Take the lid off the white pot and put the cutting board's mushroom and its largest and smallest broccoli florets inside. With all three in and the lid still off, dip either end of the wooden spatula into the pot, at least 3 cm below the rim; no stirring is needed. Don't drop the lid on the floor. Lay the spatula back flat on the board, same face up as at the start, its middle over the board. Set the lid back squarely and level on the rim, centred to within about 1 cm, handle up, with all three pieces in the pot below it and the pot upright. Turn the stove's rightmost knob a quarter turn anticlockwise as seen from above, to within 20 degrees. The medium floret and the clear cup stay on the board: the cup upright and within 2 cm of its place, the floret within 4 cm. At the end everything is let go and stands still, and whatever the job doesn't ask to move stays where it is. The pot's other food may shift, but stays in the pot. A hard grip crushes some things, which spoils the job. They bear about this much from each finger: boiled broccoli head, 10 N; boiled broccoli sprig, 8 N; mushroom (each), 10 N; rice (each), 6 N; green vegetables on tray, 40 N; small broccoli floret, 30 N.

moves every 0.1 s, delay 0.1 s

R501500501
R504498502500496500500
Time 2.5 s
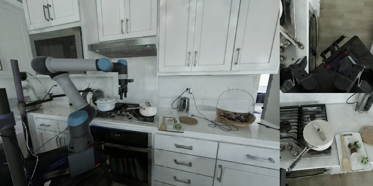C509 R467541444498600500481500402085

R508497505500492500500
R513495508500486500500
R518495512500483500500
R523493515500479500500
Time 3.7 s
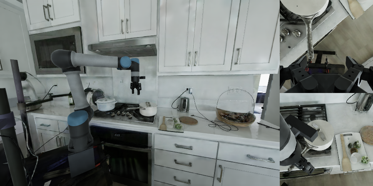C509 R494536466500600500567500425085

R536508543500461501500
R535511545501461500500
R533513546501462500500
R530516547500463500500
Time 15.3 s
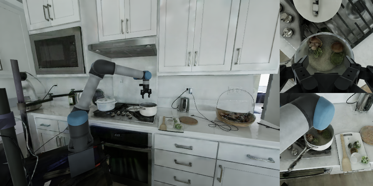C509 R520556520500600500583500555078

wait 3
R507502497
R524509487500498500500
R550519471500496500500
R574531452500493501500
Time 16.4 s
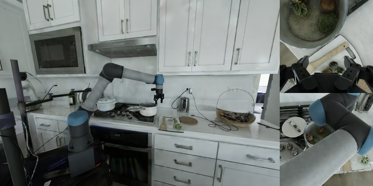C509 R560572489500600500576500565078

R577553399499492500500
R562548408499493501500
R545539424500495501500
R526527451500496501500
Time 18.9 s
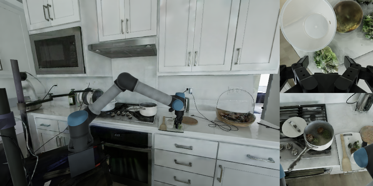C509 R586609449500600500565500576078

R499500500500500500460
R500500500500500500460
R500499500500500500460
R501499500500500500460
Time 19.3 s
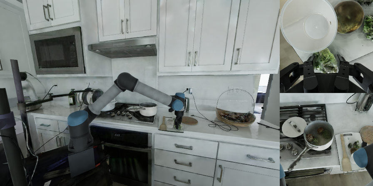C509 R586609449500600500565500576037

R500499500500500500463
R500499500500500500463
R500500500500500500463
R501493500
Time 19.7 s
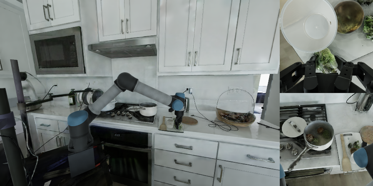C509 R586609449500600500565501576037

R501487500
R500482500
R501480500
R501480500
R502479500
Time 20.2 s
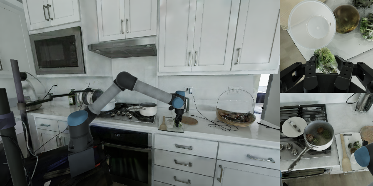C509 R586604449499600500565501576037

R501479500
R501478500
R501479500
R501479500
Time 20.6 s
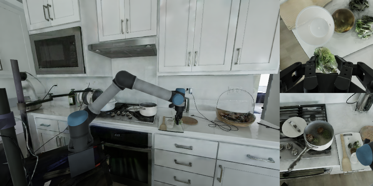C509 R586598449499600500565501576037

R502485500
R501490500
R501495500
R501496500
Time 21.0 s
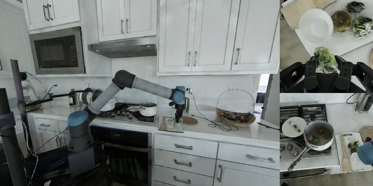C509 R586595449499600500565501576037

R501497500
R501497500
R500498500
hold
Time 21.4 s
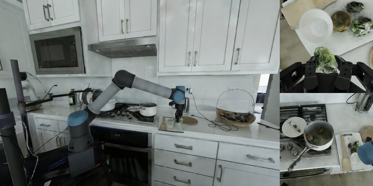C509 R586594449500600500565501576037

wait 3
R498498503
R491492513499503500490
R480485526498506500490
R468477541497509500490
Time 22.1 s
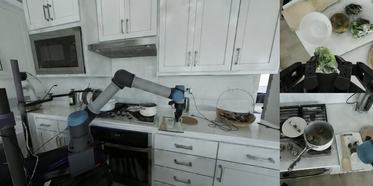C509 R584591453500600499567501574037

R458472550497511500490
R449468556496513499490
R441466558496514499490
R436465558495515498490
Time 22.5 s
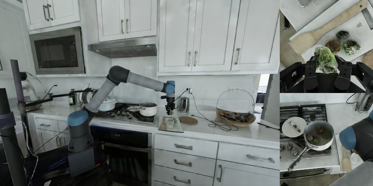C509 R567580472501600494578503563037

R433466554495515498490
R432467549495515497490
R433471542496513497490
R439474535497512497490
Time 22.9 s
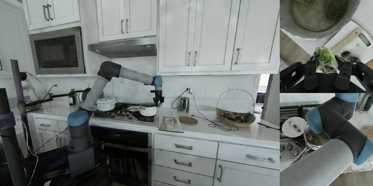C509 R543568490502599488588503547037

R447480527497510497490
R460485519498508497490
R474492512498505498490
R488497505
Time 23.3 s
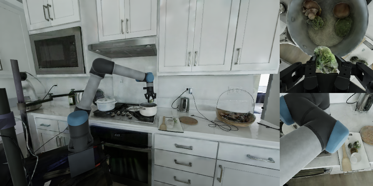C509 R527562497505599485593501537037

R496500502
hold
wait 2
R500520502499503500490
R500561504498510499490
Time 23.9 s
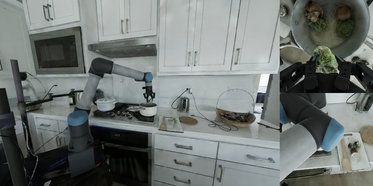C509 R527562498505599485593501536037

R496598504496516498490
R493593502496515498490
R494553500497508499490
R498518500
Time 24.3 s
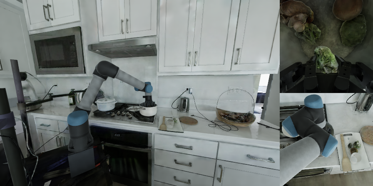C509 R525590499505598480598499520036

R499505500
R499505500
R499504500
R499504500
R499503500
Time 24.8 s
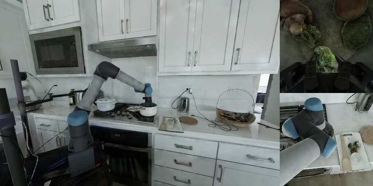C509 R525591499504598480598500520036

R500502500
hold
hold
R500500500500500500516
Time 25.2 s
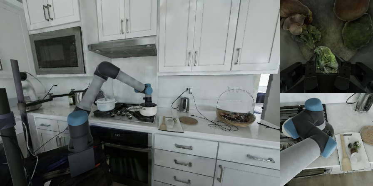C509 R525592499504598480598500521036

R500500500500500500516
R500500500500500500516
R500500500500500500511
R500494503
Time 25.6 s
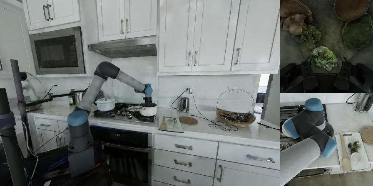C509 R525592499504598480598500521052

R499489505
R499484507
R499486506
R500485506500500499508
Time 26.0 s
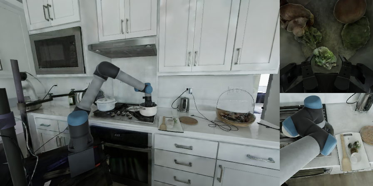C509 R525588500504598479598501521052

R500485506500500499508
R500488504501500499508
R500492502
R500495501
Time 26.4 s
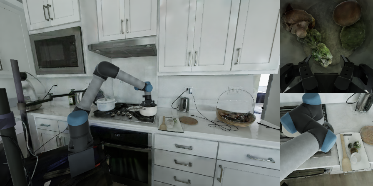C509 R524586502504598479598500521060

R501494500
R501495500
R501496500
hold
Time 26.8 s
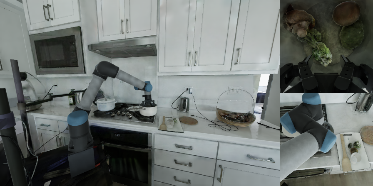C509 R525585502504598480598500521060

hold
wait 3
R502490500500501500500
R507465500502505500500
R511433498504509500500
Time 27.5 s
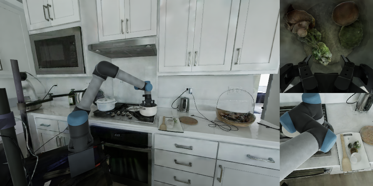C509 R525581502504598480598500519060

R511412496505512500500
R507413493505511500500
R503436494504508500500
R500470496502504500500
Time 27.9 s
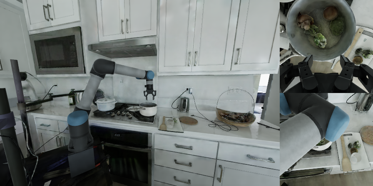C509 R528552500502599486600499506060

R500493499
hold
hold
hold
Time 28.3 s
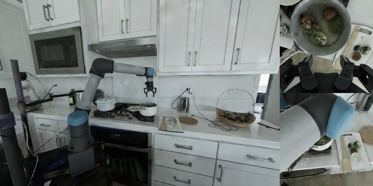C509 R528550500502599486600499505060

R516513495501502500500
R554542480504509500500
R599580455508517500500
R578565462506514501500
R581576448506515501500
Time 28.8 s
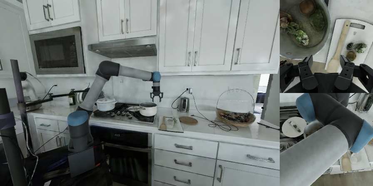C509 R554570488500600493599499489060

R575576442506515500500
R565568448506513500500
R536542466504508500500
R511517488
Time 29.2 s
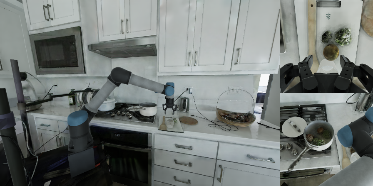C509 R573588473500600499597500476060

R509514490
R500504500
R500503500
R500503500
R500503500
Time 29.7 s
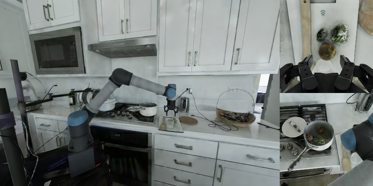C509 R576591471500600500597500474060

R500502500
hold
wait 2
R502519500
R503552500500499500500
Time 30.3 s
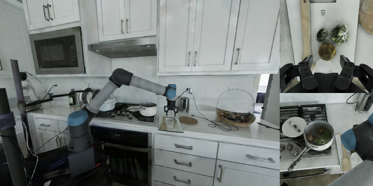C509 R576593471500600500597500474060

R502567499
R500546499
R499515499
hold
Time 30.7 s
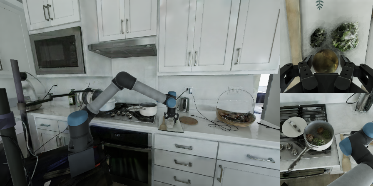C509 R576609471500600500597500475060

hold
hold
R499500499500499500482
R500500499500499500482
R500500500500499500483
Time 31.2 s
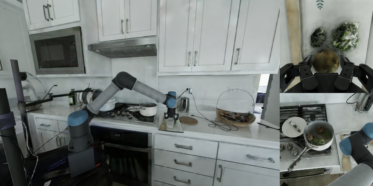C509 R576610471500600500597500476045

hold
hold
hold
R500493501
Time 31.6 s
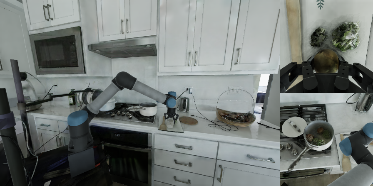C509 R576610471500600500597500476043

R501487501
R501482502
R502481502
R501480502
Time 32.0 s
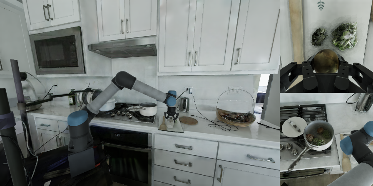C509 R576606471499600500597501476043

R502485502
R501490502
R501495502
R501496501
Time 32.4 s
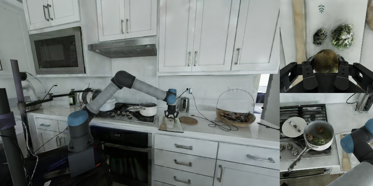C509 R576603471499600500597501476043

R501497501
R501497501
R500498501
R500498500
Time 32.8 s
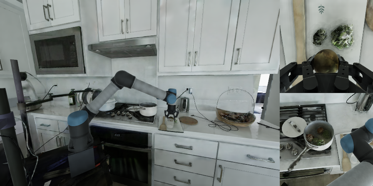C509 R577602471499600500597501476043

hold
hold
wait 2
R496492505500502500500
R486471520500505500500
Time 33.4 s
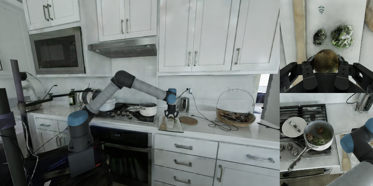C509 R576602472500600500597500476043

R470443539500509500500
R452419554500513500500
R438405559500516500500
R429402557500517500500
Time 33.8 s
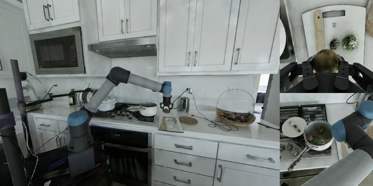C509 R561577488499600500592501462043

R429409548500515499500
R437426537500512499500
R457452522500508500500
R479478510500504500500
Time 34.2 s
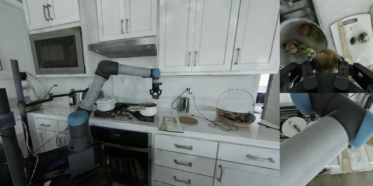C509 R539549502500600500585500448043

R495494503
hold
hold
hold
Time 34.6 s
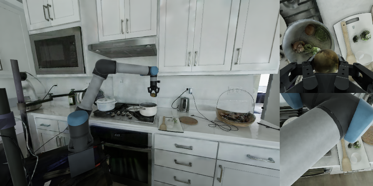C509 R537548503500600500585500447043

hold
R499511503500501500500
R496537510500505500500
R490570518500509501500
R481596523500512501500
R473603521499513501500
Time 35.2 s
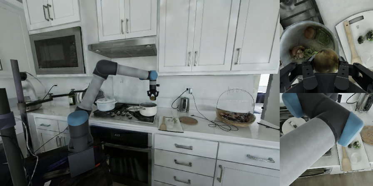C509 R534567508500600500579500439043

R469591516499512501500
R476563509499508501500
R487532503500504501500
R496512500
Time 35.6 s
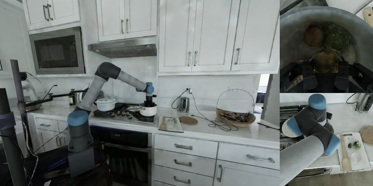C509 R526591512500600500572500431043

R499505499
R499505499
R499505499
R499503499
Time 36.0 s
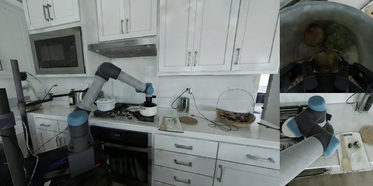C509 R526591512500600500572500430043

R500502500
hold
R500501500500500500513
R500499500500500500513
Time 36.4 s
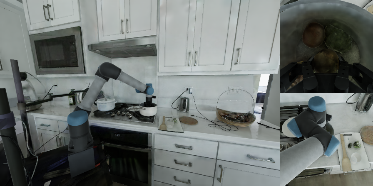C509 R526592512500600500572500430043

R500493500500500500512
R500487500
R500482500
R501480500
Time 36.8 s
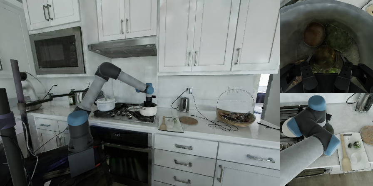C509 R525590512499600499572500430055

R501481501
R501481501
R500480501
R500478501
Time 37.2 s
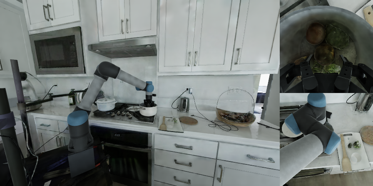C509 R525585512499600499572500430055

R501477501
R501480501
R501485501501500499478
R500490501501500499478
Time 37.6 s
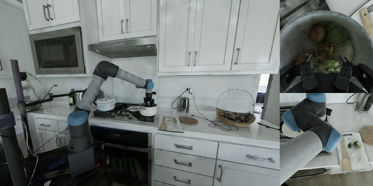C509 R525579512499600499572500430054

R500493501500500499479
R500494500500500499495
R501495500
R501496501
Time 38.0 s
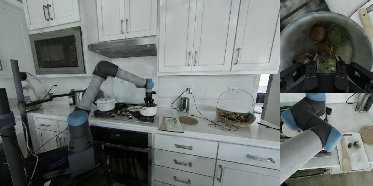C509 R525579512499600500572500430033

R500496501
R500497500
R500498500
hold
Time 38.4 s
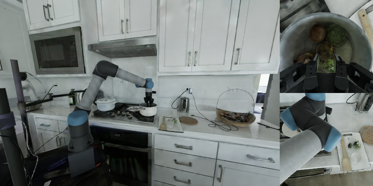C509 R525578512500600500572500430033

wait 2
R512488495
R537461482500502500500
R558436468500504500500
R553440467500504500500
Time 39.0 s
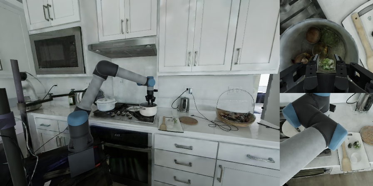C509 R536566507500600500570500429033

R528469480
R507495494
R500505499
R501504500
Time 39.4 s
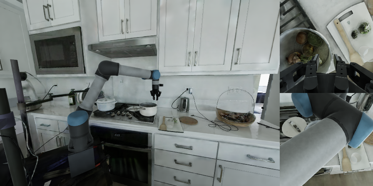C509 R543557502500600500569500428033

R500504500
R500504500
R500503499
hold
R523521491500501500500
R569566467500504500500
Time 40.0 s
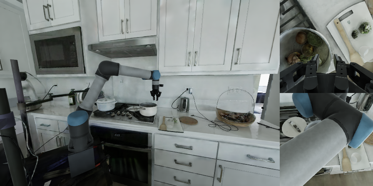C509 R544559502500600500569500427033

R607610440500507500500
R579585452500506500500
R551561462500504500500
R518522486
